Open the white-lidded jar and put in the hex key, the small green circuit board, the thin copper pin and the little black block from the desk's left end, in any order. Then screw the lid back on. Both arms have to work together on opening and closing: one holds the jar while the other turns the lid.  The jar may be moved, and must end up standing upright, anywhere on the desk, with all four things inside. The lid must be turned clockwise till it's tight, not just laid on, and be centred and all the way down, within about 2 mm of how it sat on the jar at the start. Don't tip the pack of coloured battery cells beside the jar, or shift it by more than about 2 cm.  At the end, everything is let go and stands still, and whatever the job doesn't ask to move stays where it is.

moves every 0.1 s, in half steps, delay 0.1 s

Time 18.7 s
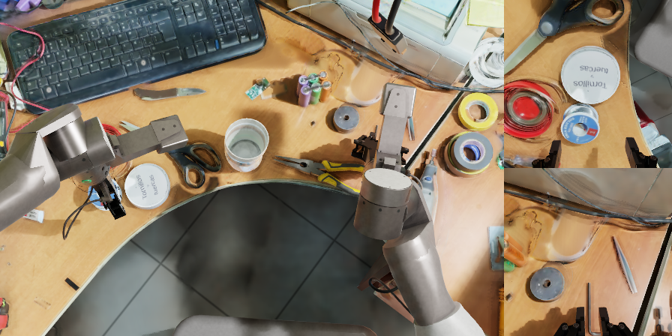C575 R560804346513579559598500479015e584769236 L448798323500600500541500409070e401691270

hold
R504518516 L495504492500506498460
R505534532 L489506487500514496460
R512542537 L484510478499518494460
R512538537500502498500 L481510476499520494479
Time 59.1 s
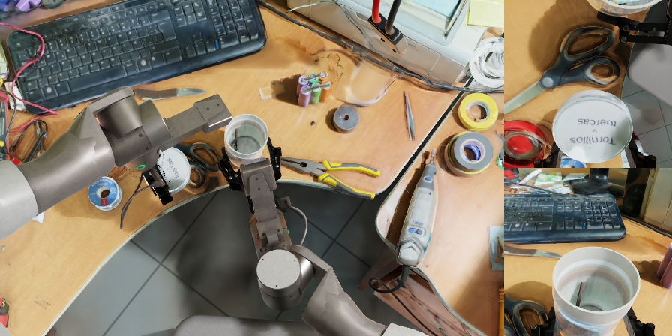C575 R503808344479538590598500522069e581768239 L467798327500600499554499416068e412697282

L561432526504472504500
L544460522504480504500
L528482517504492502500e538460516
L517496510502494502500e533458513
L507496511502494502500
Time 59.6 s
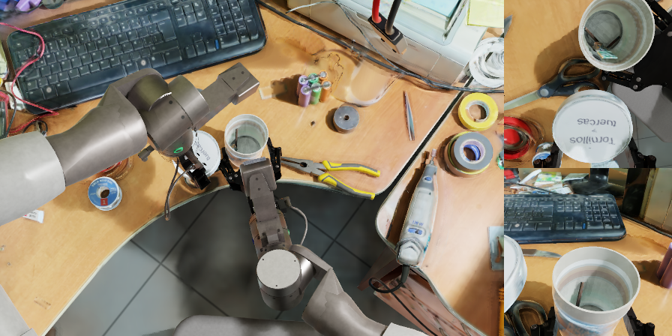C575 R503808344479538590598500522069e581768239 L479787330501600499568499427068e422686287

L507498511502494502500
L509498509502494502500e529472507
L513498509502496502500e531468507
L505496510
L501498506
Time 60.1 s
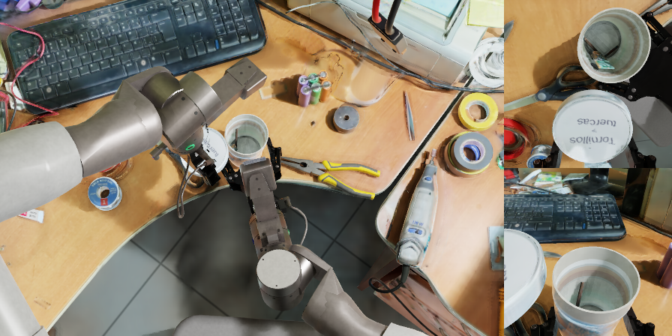C575 R503808344479538590598500522069e581768239 L482787331500600500571500429068e428680289

L498500504
L498500504
L498500504
L498500504
L498500504
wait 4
L526500515
L553500529
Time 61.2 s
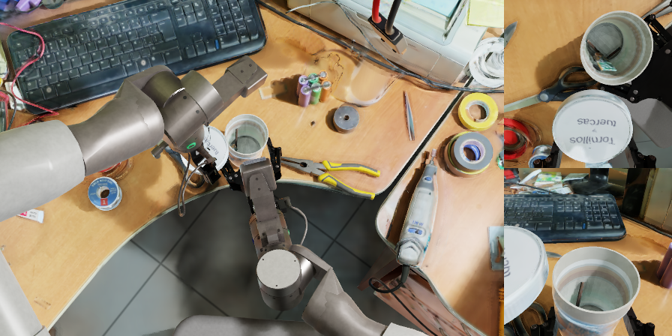C575 R503808344479538590598500522069e581768239 L483787332499600500571501430068e429680290

L544500518
L540500516
L542500522e552496515
L548500521e554496515
L522500514
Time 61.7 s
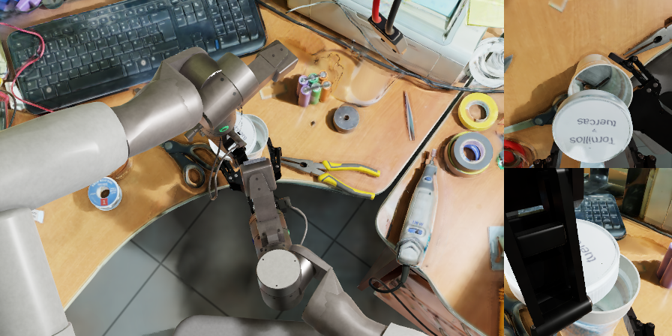C575 R503808344479538590598500522069e581768239 L495787338500600500571501430068e441680294

L515510507
L517520504
L518520502
L512512501
L506510499
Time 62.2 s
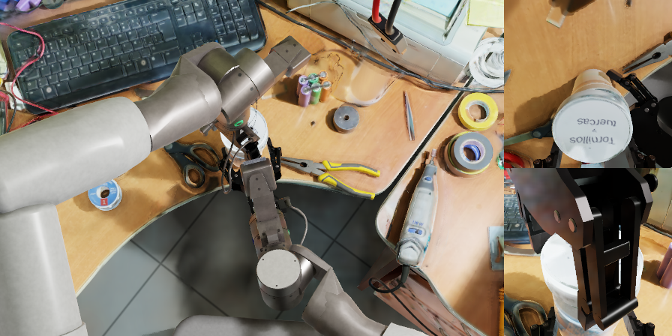C575 R503808344479538590598500522069e581768239 L498790340499600501571501430068e446682296

L504514500
L504514498
L504514496e508502501
L504514498
L500514498
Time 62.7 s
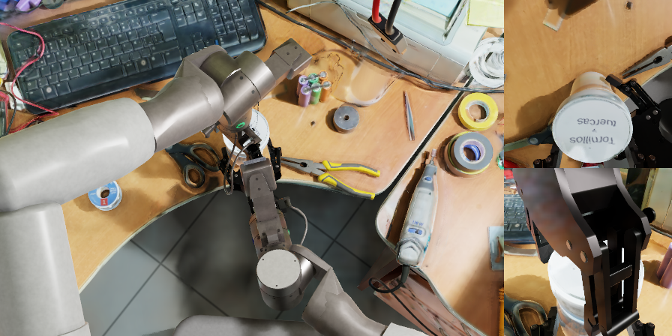C575 R503808344479538590598500522069e581768239 L499793341500600501571501430067e447684297

L500510498
L502506496
hold
hold
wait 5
R498500500500500500460 L500500500500498500490
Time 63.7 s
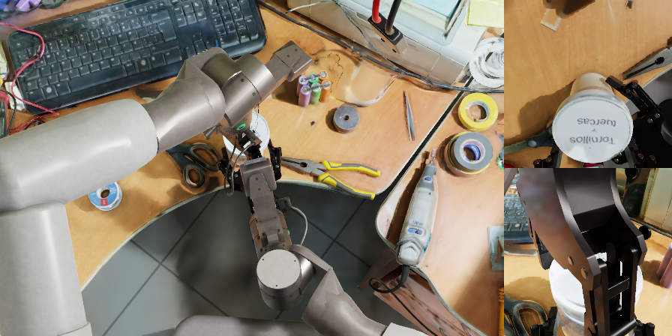C575 R503808344479538590598500522069e581768239 L499794340499600500571501430067e448684297

R498500500500500500460
R498500500500500500460
R498500500500500500460
R498500500500500500460
L496500502500516500490
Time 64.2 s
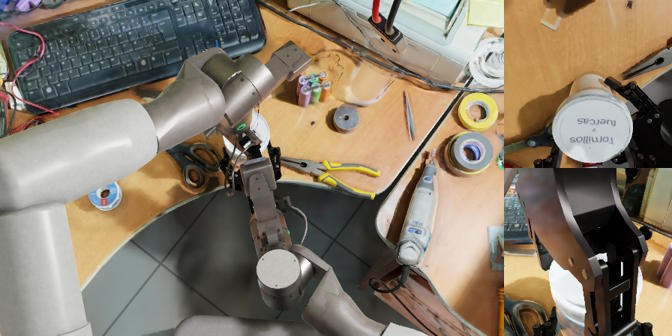C575 R503808344480538590598500522065e581768239 L499794340500600500572500430067e448685297

L496500504500530500490
L496500502498532498490
L496500504498534498490
L498500504500534500490e508484497
L498500504500534500490e512480499
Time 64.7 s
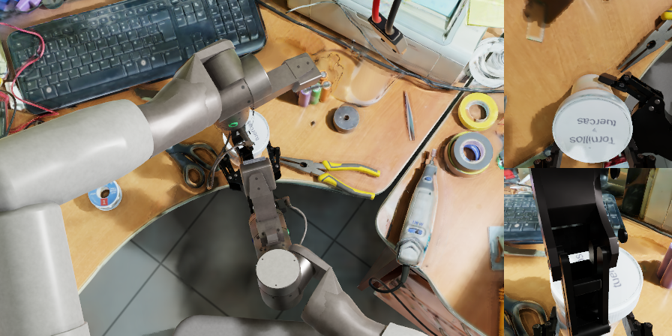C575 R503808344480538590598500522065e581768239 L498794342500600500549501413067e447685297

L501498506500536500490
Re507496511 L503500506500534500490
Re507496511 L505500506500534500490
L505500506498536500490e496510502
L507500505498536498490e488518503
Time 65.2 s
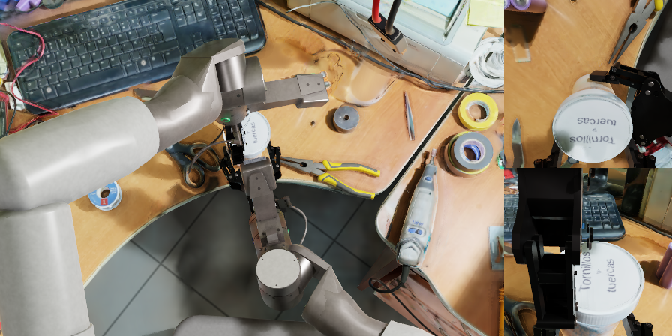C575 R503808345480538590598500522065e581768240 L498794344498600501518501402067e450681297

L513500505498532496490
L513500505500534498490
L510500503500536498490e492510501
L510500501500536498490e484518502
L512500501498534496490
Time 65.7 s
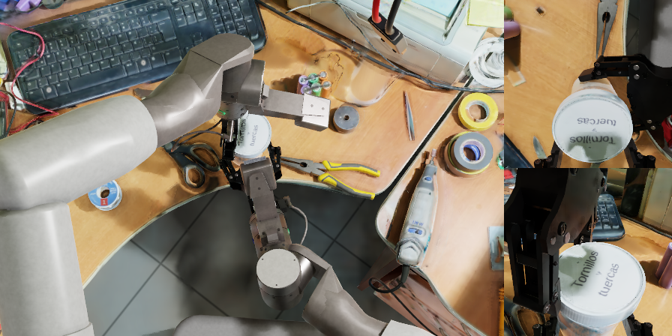C575 R503808345480538590598500522065e582768240 L498794346498600501485501401066e449684297

L512500501498534496490
Re507496511 L512500501498536498490
Re507496511 L512500499500536498490e490518501
L512500499500536498490e484522502
L516500496497530494490
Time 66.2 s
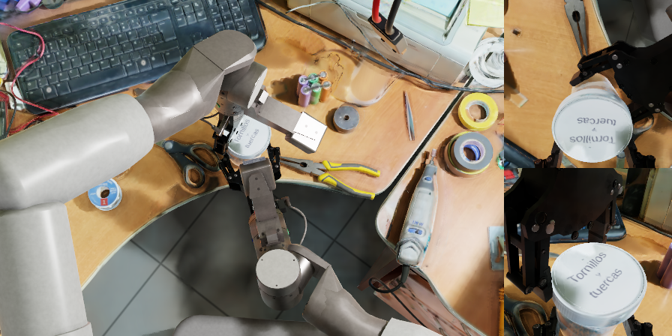C575 R503808344480538590598500522065e582767242 L498794347498600502453500411066e448685297

L514500497498526496490
L514500495498524498490
L515500492498526498494
L517500492498528498495e498514502
L517502490496526496500e496516502
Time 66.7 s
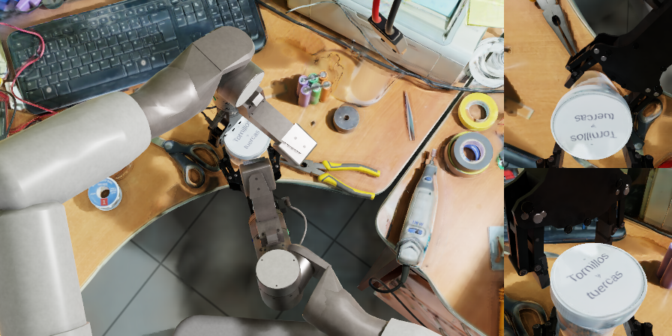C575 R503808344480538590598500522065e582767241 L498794349498600502434501425062e447687297

L521502488495524494507
L519502488496526496500
L517502488496518498500
R504502502e505496512 L515504488498506498500
R504502502e505496512 L515504488
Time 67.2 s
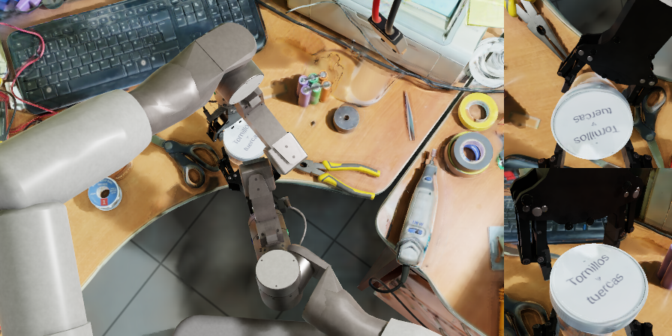C575 R502807344479538590598500522065e582767242 L499794349499600502422500437060e447688298

R504502502 L515504486
R504504502 L515504486
R504504502 L515504486
R504502502 L515504488
R504502502 L513504489
R504504502 L513504487
R504504502 L515504486
R504502502 L515504488
R504502502 L513504489
R504504502 L513504487
R504504502 L508504495496502496514
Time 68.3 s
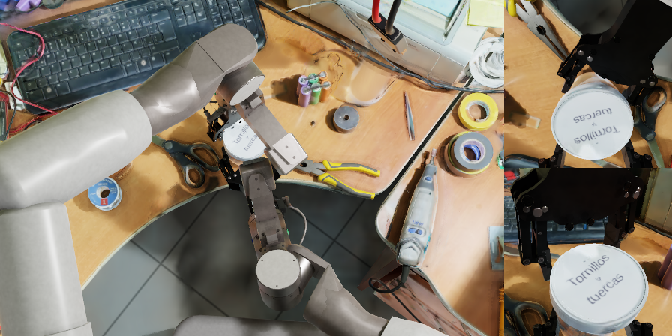C575 R502807344479538590597500522065e583767242 L499794349499600502422500437060e447688298

R504502502 L502504502496502496510
R504502502 L491486515498500498507
R506504503 L481466526
R506504501500502498514 L481444530
R506502501500502500506 L483432528
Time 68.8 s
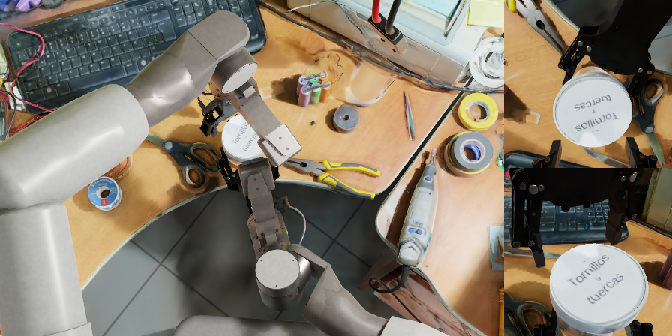C575 R502807344479538590597500523065e583767242 L497790352500600499421499438070e447688297

R506502501 L492448521
R508490479 L492454519
R512480457 L489450515
R509480447 L493462515
R507484453 L499486506
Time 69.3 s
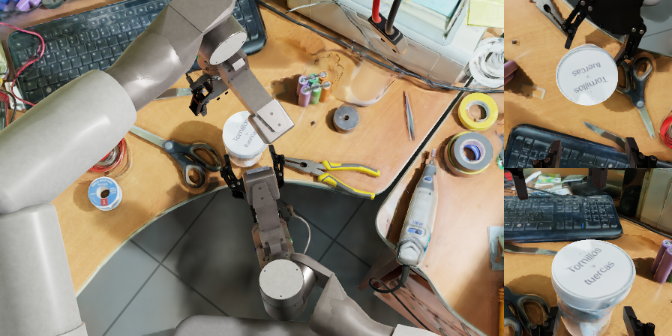C575 R504805339480538590598500522069e586767240 L494778356500600500421500438070e446683296

R506486463
R503488474
R504490478
R502492480 Le504490498
R502494484 Le506488497
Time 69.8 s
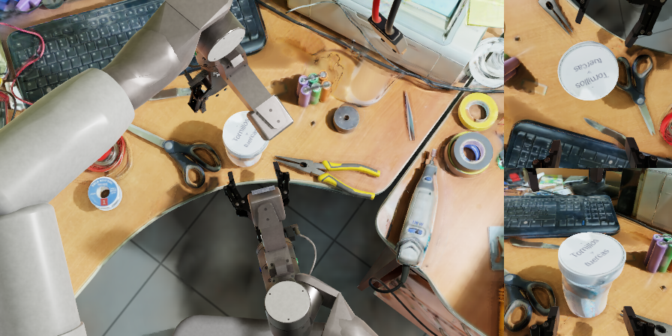C575 R506802332480538590598500522069e590768236 L494777356500600500422500438070e445682296

R503494486
R503494486
R501494486
R501494486
R501496492
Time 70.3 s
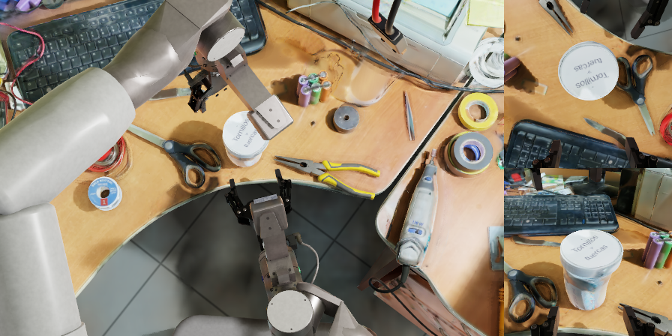C575 R506801328480538590598500522069e592768234 L494777356500600500422500438070e446681296

R500498496
hold
hold
hold
hold
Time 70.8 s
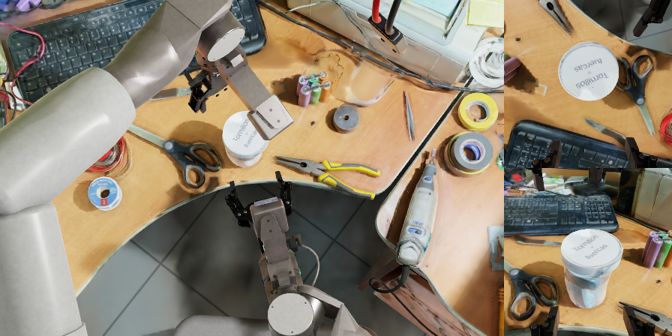C575 R506801328480538590598500522069e592768233 L494777356500600500422500438070e446681296

hold
hold
hold
hold
hold
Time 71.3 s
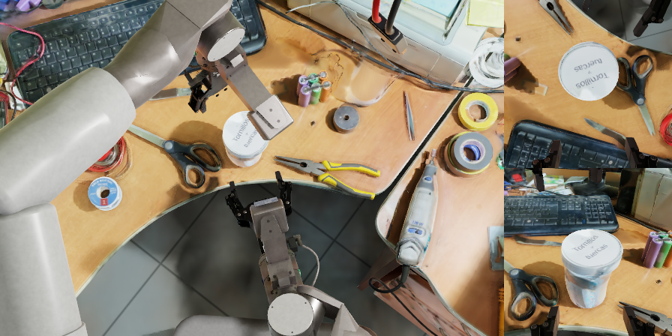C575 R506801327480538590598500522069e592768233 L494777356500600500422500438070e446681296

hold
hold
hold
hold
hold
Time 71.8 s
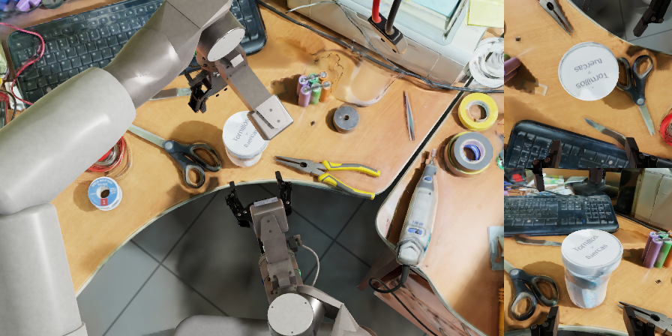C575 R506801327480538590598500522069e592768233 L494777356500600500422500438070e446681296

done
